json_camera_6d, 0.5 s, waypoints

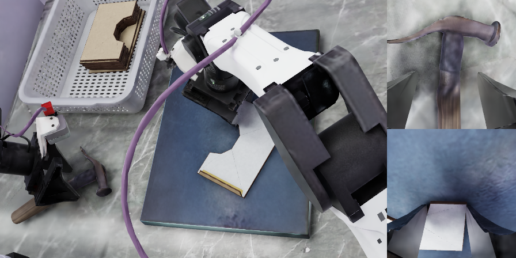R 81 -39 795, 4 33 94, 52 -81 26, 50. L -245 100 854, 79 17 58, 39 60 -70, 76. Camera 717, -30 -45 -84
{"right": {"position": [0.081, -0.039, 0.795], "rotation": [-0.852, -0.483, 0.204, 0.523, -0.812, 0.259], "gripper": 0.050}, "left": {"position": [-0.245, 0.100, 0.854], "rotation": [0.471, -0.782, -0.408, 0.386, 0.598, -0.702], "gripper": 0.076}}

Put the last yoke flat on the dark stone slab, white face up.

{"right": {"position": [0.081, -0.039, 0.795], "rotation": [-0.852, -0.483, 0.204, 0.523, -0.812, 0.259], "gripper": 0.009}, "left": {"position": [-0.246, 0.102, 0.852], "rotation": [0.476, -0.783, -0.401, 0.380, 0.595, -0.708], "gripper": 0.076}}
